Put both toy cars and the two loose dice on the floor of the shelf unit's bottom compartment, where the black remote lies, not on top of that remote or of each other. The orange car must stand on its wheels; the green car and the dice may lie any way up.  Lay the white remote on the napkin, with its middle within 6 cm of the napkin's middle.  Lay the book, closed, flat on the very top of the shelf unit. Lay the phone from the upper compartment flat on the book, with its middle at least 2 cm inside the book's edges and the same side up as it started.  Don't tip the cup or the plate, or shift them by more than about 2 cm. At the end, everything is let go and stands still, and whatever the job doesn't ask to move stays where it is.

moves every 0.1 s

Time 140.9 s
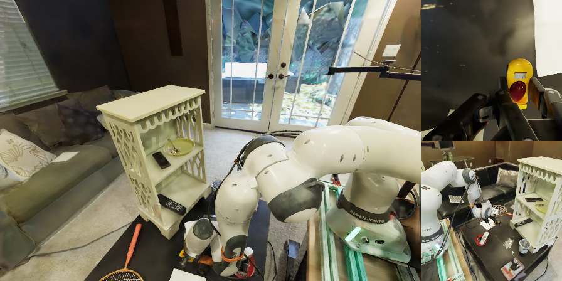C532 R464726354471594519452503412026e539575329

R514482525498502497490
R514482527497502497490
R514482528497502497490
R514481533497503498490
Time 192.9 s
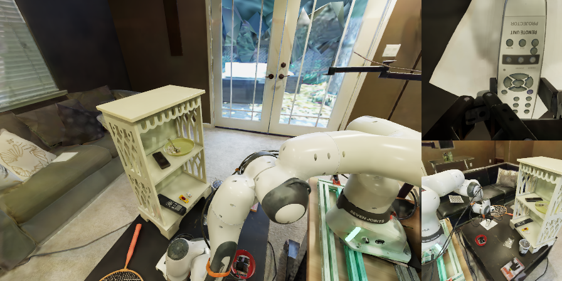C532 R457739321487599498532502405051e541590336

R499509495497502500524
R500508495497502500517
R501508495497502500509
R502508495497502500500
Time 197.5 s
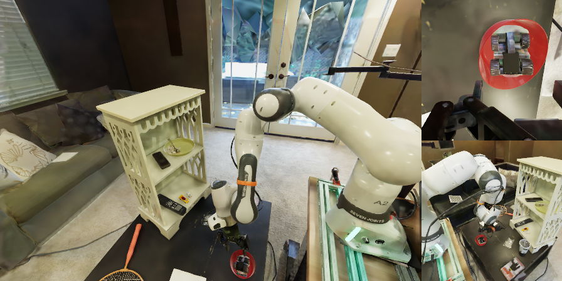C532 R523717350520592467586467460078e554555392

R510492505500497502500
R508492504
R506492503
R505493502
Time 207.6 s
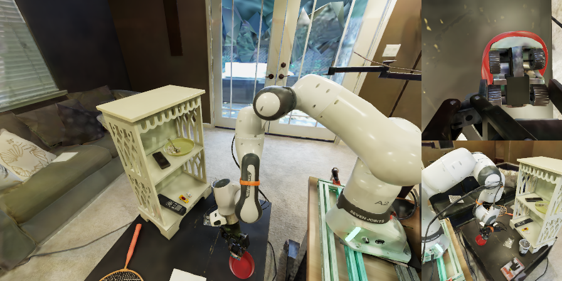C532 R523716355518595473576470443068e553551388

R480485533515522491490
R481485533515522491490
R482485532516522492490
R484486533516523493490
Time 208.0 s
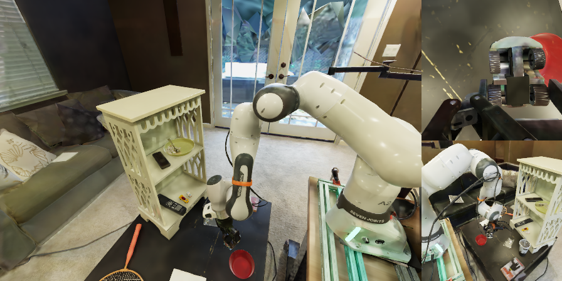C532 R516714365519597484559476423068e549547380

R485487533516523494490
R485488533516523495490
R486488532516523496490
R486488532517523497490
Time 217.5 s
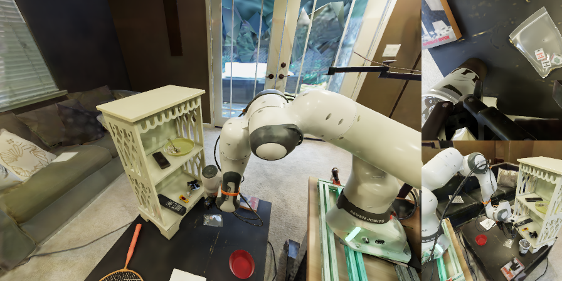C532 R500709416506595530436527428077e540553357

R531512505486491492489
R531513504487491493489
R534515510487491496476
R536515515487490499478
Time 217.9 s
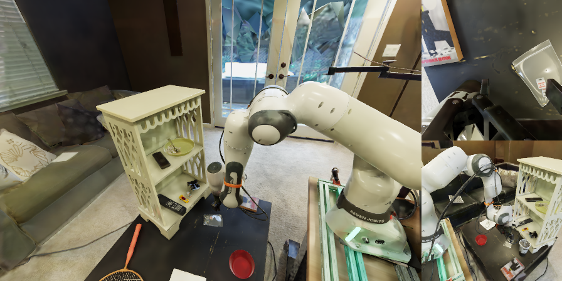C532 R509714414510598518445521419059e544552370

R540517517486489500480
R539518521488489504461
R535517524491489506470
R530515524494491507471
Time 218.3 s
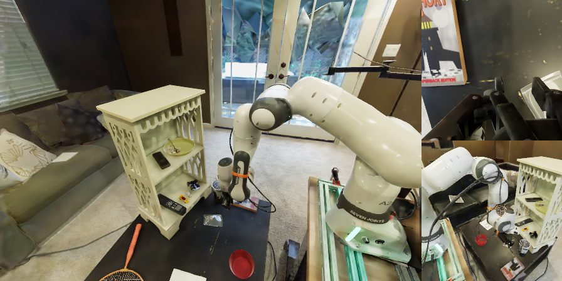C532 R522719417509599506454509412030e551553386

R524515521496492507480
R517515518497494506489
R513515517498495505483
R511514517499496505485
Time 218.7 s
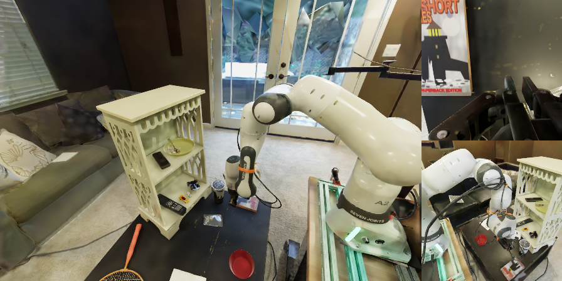C532 R528721419505600501460503409008e557554395

R509513517500496504487
R509513517500497504500
R509512517500497504500
R509512517500498504500
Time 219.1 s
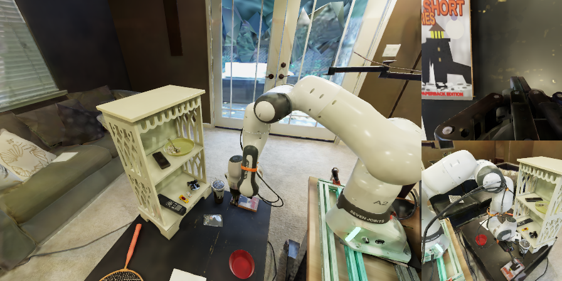C532 R530722420503600499463501407000e560555398

R509512518500498504500
R507512517501499503500
R505511516501499503500
R502510515502500503500
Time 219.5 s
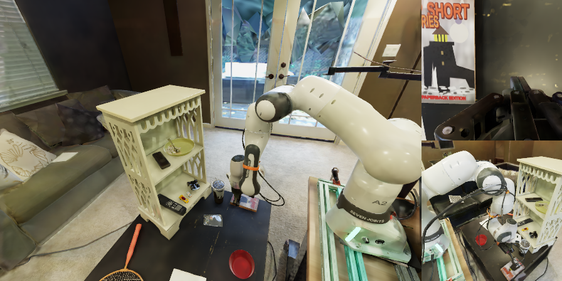C532 R532723421503600498464499407000e562556401

R501509514502500503500
R501509515502500503500
R501509515
R502509514
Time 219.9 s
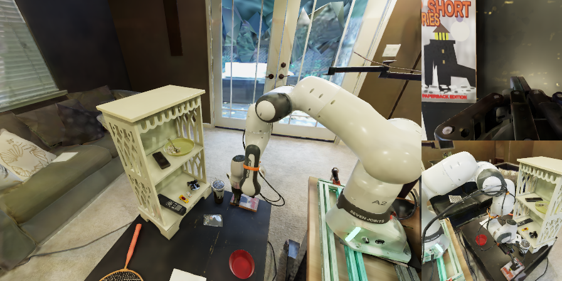C532 R532723422501600499465499406000e562556401

R501507512
R500505508
R499502504
hold
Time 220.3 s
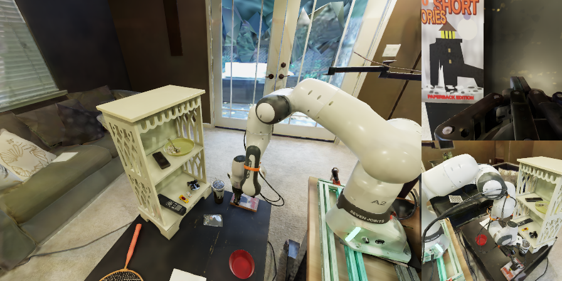C532 R532725425499600500464499407000e563559403

hold
R500498499
R500498498
R500498498
R500498499
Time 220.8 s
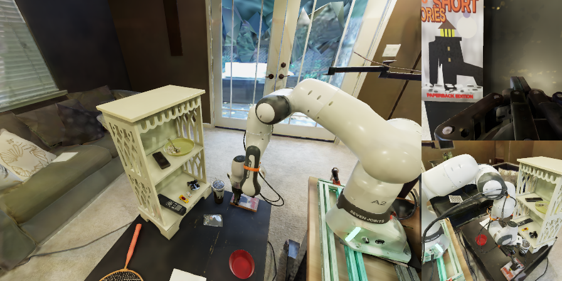C532 R532725424499600500465500406000e563559403

R501498499
R502498500
R502498500
R502498500
R502498500
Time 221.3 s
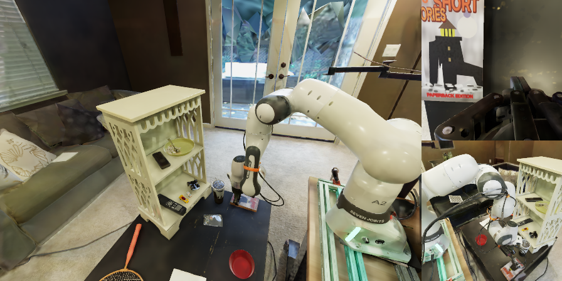C532 R532725425500600500465500406000e563559402

R501498499
R501498499
R501498499
R501498499
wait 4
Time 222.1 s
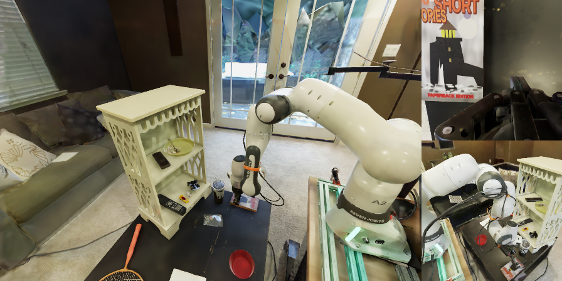C532 R532725424500600500465500406000e563558402

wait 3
R498507502501501503500
R497514505503502507500
R495522507505502512500
R496529508505502514500
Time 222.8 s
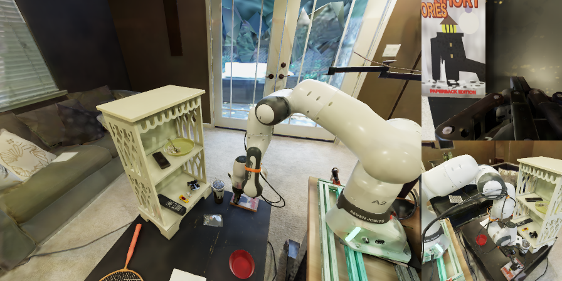C532 R531726426494600503463501407000e563561403

R497536507505502514500
R496540509504502513500
R495542510503501510500
R494542510502500507500
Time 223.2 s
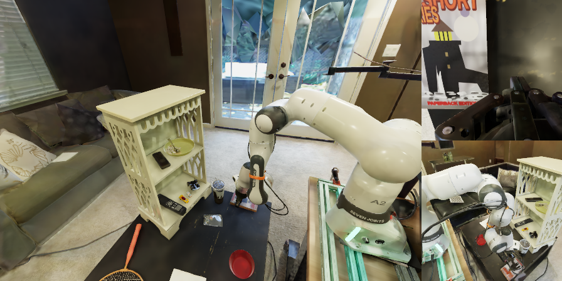C532 R532733426485599507461500408000e564569405

R494534513502499505500
R495526515501498504500
R496518518501498504500
R499513520501498503500
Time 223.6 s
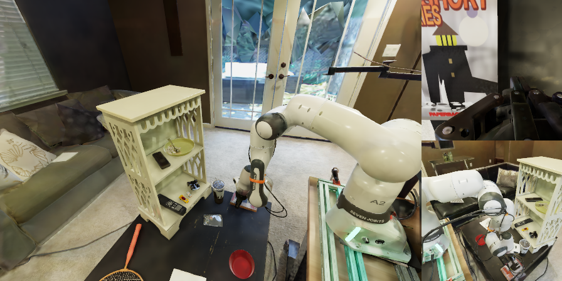C532 R533739430483598508459501409000e567577406

R503511523500498503500
R505510524500497502500
R507510525499497502500
R508511526499497501500
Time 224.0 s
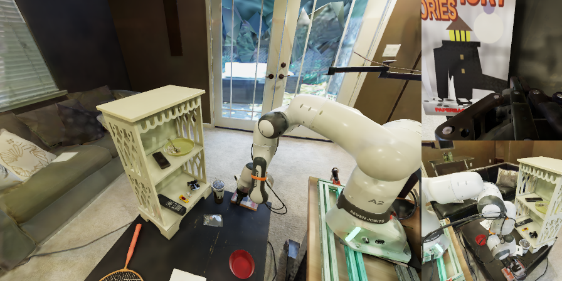C532 R534739436482598509459501409000e571578409

R507511523499497501500
R506512519
R503512512
R501512507
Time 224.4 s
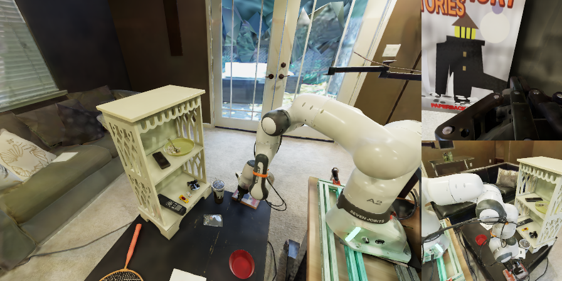C532 R536739441481598509459501409000e575578412

R499497502
R498482500
R503466500498500498500
R510451499496503495500
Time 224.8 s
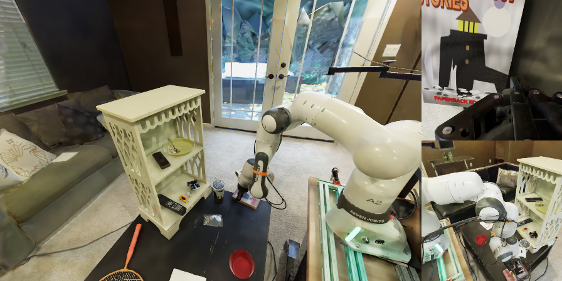C532 R536736442481598509459501409000e575576413

R524451500493509490500
R536456501490514485500
R539465501490514485500
R535473500491513486500
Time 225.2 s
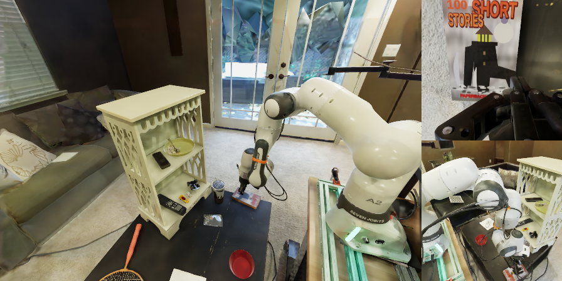C532 R543723444494600504449501414000e576560413

R524484497494509491500
R515492496496505495500
R508498495497503498500
R506501496497502498500
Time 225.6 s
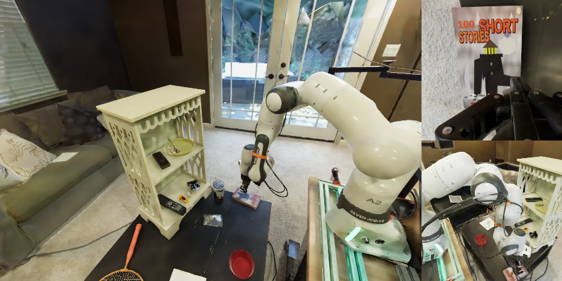C532 R547720444499600502445501417000e577554413

R504501497
R503501499
hold
hold
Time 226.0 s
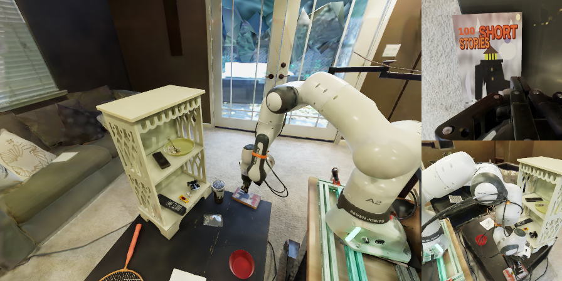C532 R549720444501600500444501417000e577554413

R498500500
R497500500
R498501501
R498501501
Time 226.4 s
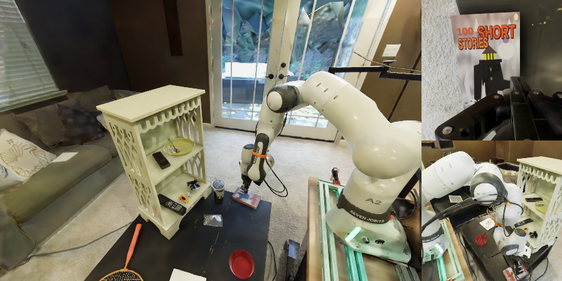C532 R548720443501600499443500418000e578554413

R499501501
hold
hold
hold
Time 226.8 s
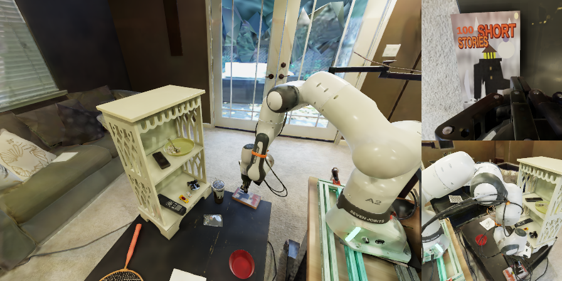C532 R548720443501600499443500418000e578554413

hold
hold
hold
hold
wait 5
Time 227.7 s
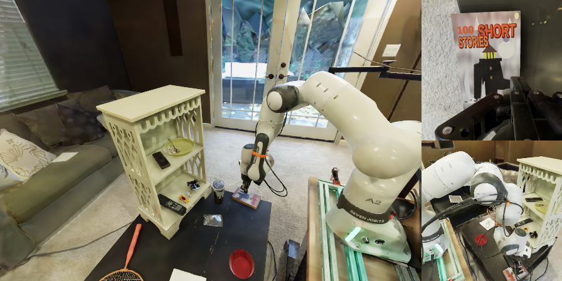C532 R548720444501600499444500417000e578554413

R505502507497500496517
R510502515494500492517
R516502527489500490540
R520502537485501490537
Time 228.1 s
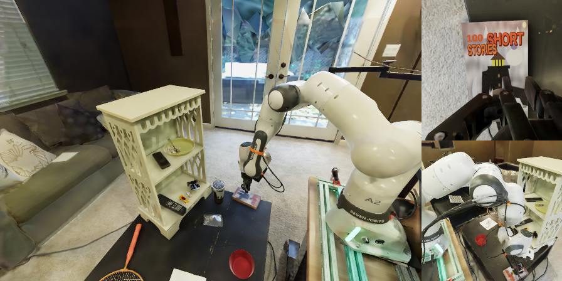C532 R552720447510599492444498417023e580555415

R516503532487502493529
R515507532485502500540
R514512529483503506535
R510517523483503512535
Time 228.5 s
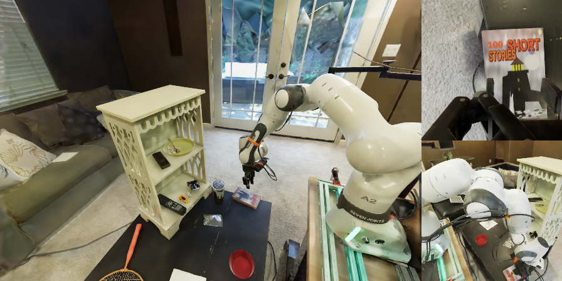C532 R557719455513597477442489419054e589558419

R507520520485503515526
R503523513488503517521
R498524507490502517512
R493524503492502517500
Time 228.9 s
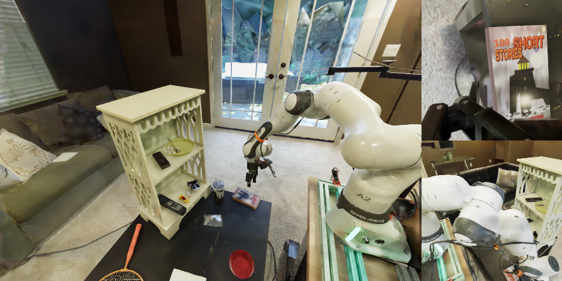C532 R561723459497593463444468424084e604568424

R491524500494501516500
R491522500495501516500
R492521499496500516500
R492525497496500514500
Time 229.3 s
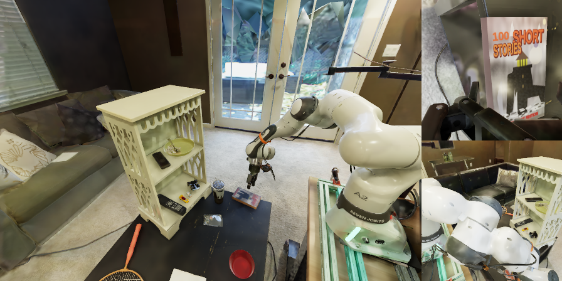C532 R559729458479588457451452427084e612579425

R491529494496500512500
R490532491497501508500
R488534489498501505500
R487534488
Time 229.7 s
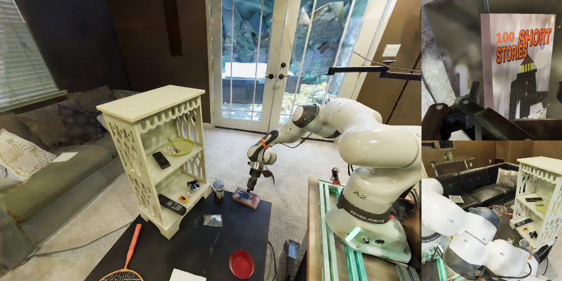C532 R556737455471584454455445429084e615588423

R487532489e480529491
R489529491e477523491
R492526494
R497520498502498497500
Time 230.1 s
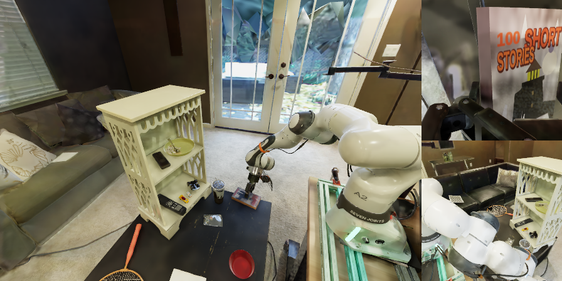C532 R553743451468582452456443431084e612594421

R500514501502498497500
R503510503502499497500
R505507503502499497500
R505506503502499497500
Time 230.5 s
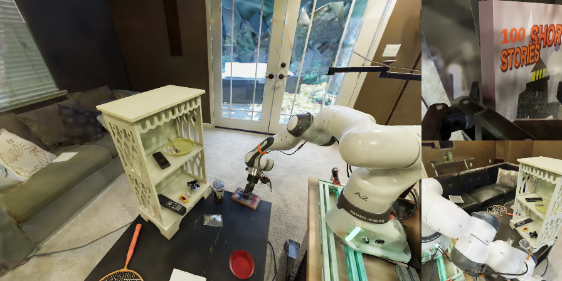C532 R552745451469582453456443430084e610596421

R505506502502499497500
R504505501502499497460
R502504501501499498460
R500503501501500498460
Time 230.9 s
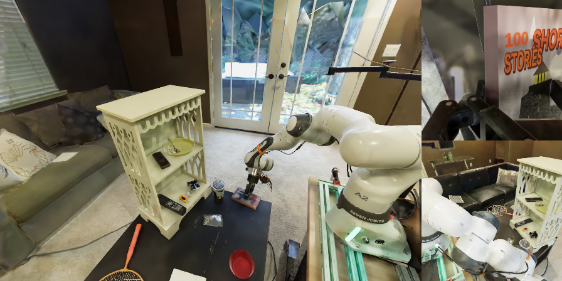C532 R553745451470583452456444430072e609596421

R501504502502500499460
R500506500502501499460
R500506500502501499460
R500506500502501499460
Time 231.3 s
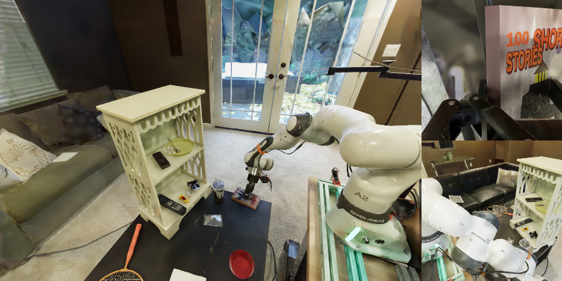C532 R553745451470583452456444430069e609595421

R500506500
R500506500
R500506500
R500506500
R500506500
R500505500
R502497502
R503489504
R504480506e498474508
R505474506502501499460e499467509
R503469502501500499460
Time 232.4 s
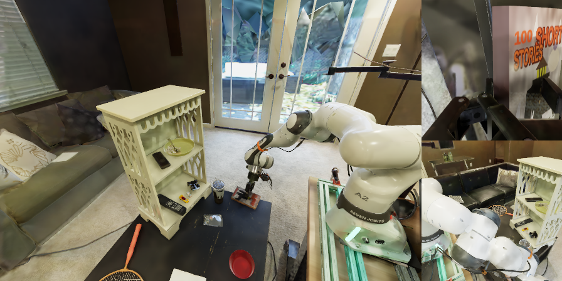C532 R553741453470583453456444430053e609592422

R502466497501500498460
R499466490501500498460
R498466485501500498460
R496467479500500498461
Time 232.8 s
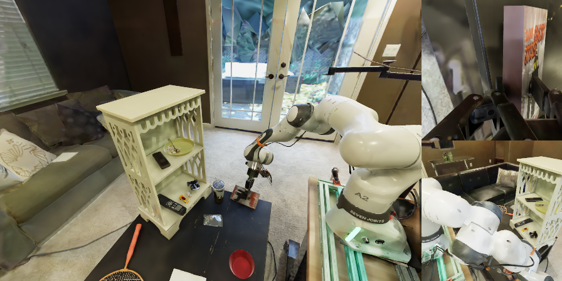C532 R552733453470583453457445429032e609583424

R495468476500501498466
R495464478500502498470
R496460480500502498473
R499456485500502498475
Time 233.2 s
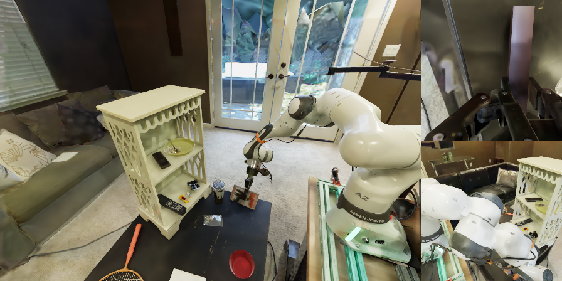C532 R550726449471583453458445428020e609575425

R502454490500503498478
R504462493500503498481
R504471492500503499481
R503480491499503499481
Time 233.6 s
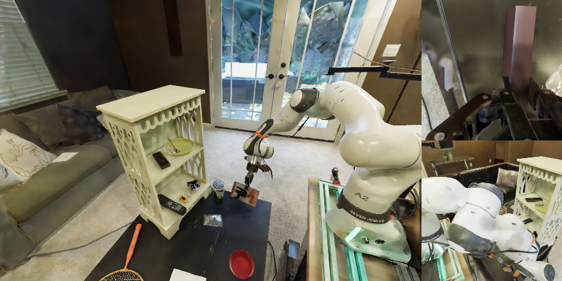C532 R550719449472584453457446428019e609567425

R502485490
R501488491
R500488493
R500488493
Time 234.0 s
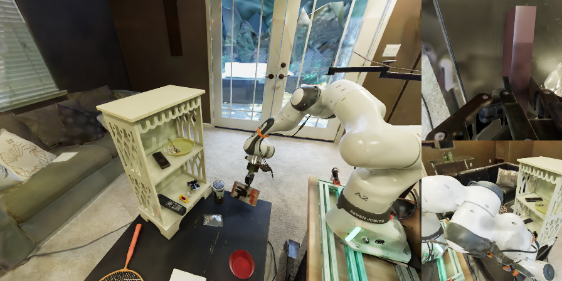C532 R550717448472584454455446429019e610566425

R500490493
R501495494
R501499495
R500502498
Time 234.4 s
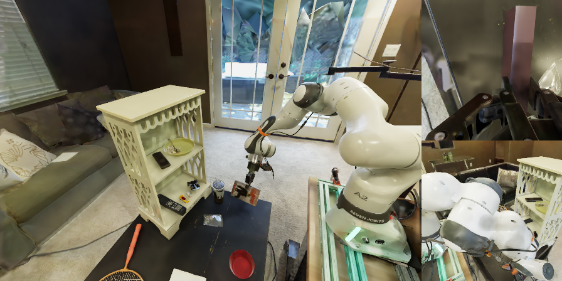C532 R550715447471584453455445430019e611563425

R500503499
R500503501
R500503502
R500503502
R500503502
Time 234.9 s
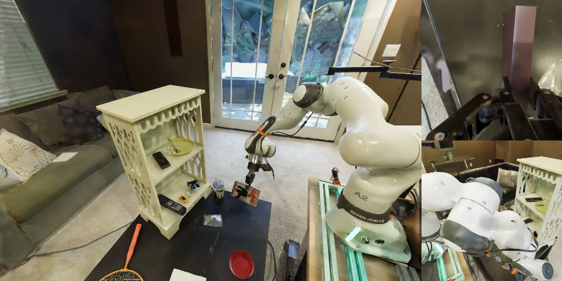C532 R551715446471584453455445430019e611563425

R499502502
R499502502
R499502502
R499502502
R499502502
R499502501
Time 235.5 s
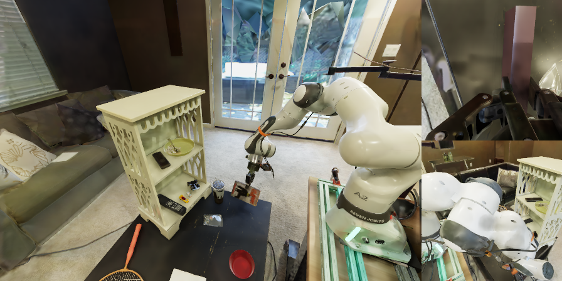C532 R551715447472584453455445429019e611563425

R499502500
R499502500
hold
hold
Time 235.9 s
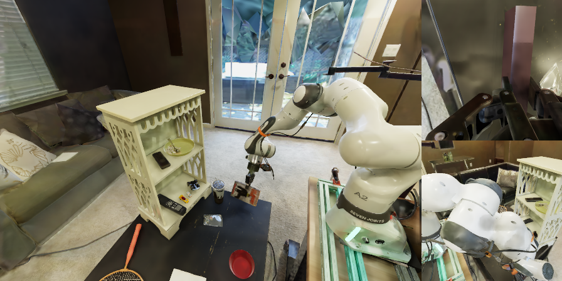C532 R550715447471584454455445429019e611563425

hold
hold
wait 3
R501483499501502496490
R501467499502505492490
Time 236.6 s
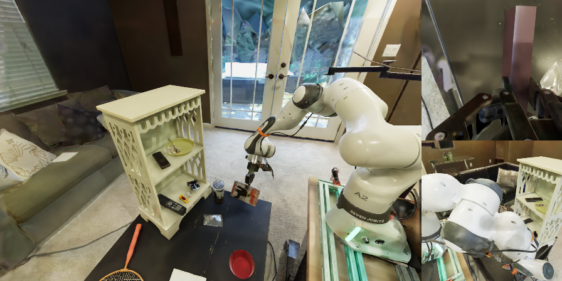C532 R550715447471584454454445430019e611564425

R501443498504509486490
R502424497506512482490
R503411492509513479490
R507430490508509484490
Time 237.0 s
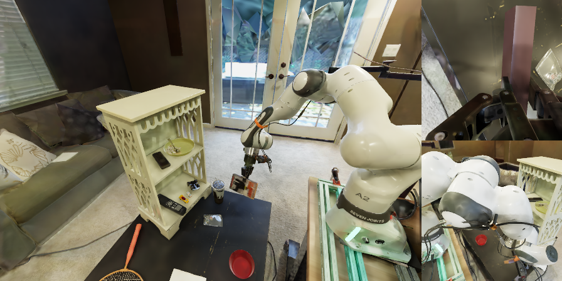C532 R546698449479589460439456434019e605546421

R508429486509510484490
R506430482511512485490
R502425480513514485490
R496418478515515487490
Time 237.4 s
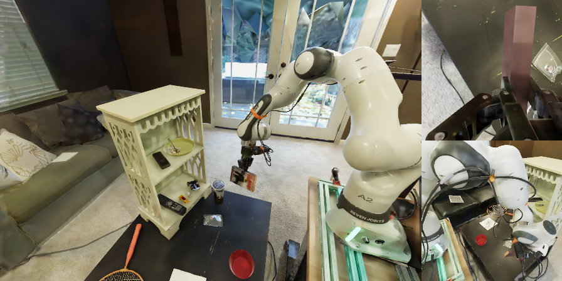C532 R542680446489595470428472437019e598526410

R493413477517516489490
R493411477519517493490
R495412478520517495490
R496413478521518499490
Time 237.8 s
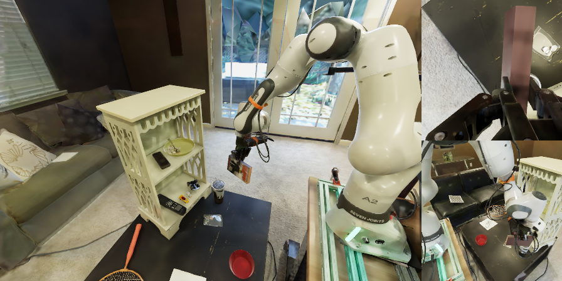C532 R535660442493599485418486444019e593509393

R497415479521518502490
R497416480521518506490
R496417480521518509490
R496419481520518513490
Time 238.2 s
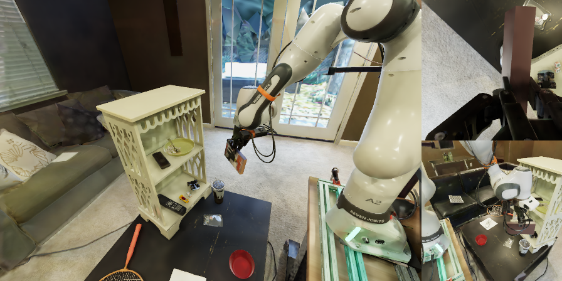C532 R528634436487599509409492458019e599494370

R496420481519518515490
R496423481516518518490
R495425481515518520490
R494428482513517521490
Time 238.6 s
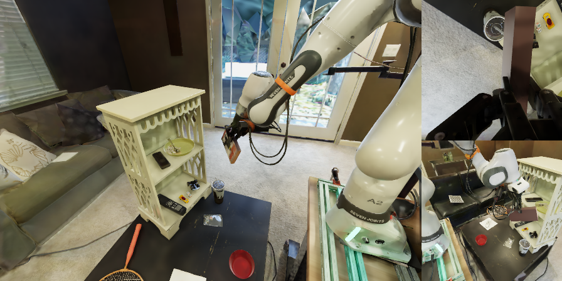C532 R522612432474593527406481473019e609488352

R493430483511516523490
R493432484509516524490
R493433486507516525490
R492434487505515526490
